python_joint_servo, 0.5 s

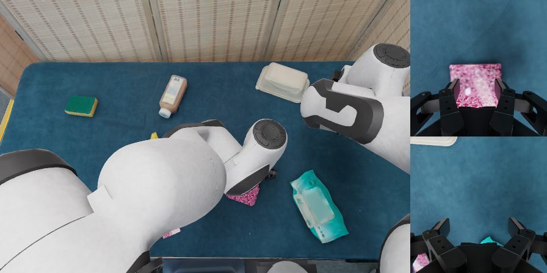R joints 3 -1 -21 -145 -1 145 -40, 436 -386 144, 0 0 -100, -37 -93 0, 85. L joints -49 21 -3 -132 2 153 -77, 326 -166 54, 0 -1 -100, -37 -93 0, 51. Camera 126 -38 882, 37 0 -93, -4 -100 -2
right.servo_j([0.057, -0.016, -0.363, -2.538, -0.014, 2.523, -0.696])
right.gripper.move(0.085)
left.servo_j([-0.850, 0.367, -0.054, -2.298, 0.043, 2.668, -1.339])
left.gripper.move(0.051)

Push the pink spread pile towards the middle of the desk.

left.servo_j([-0.827, 0.442, -0.046, -2.205, 0.041, 2.648, -1.306])
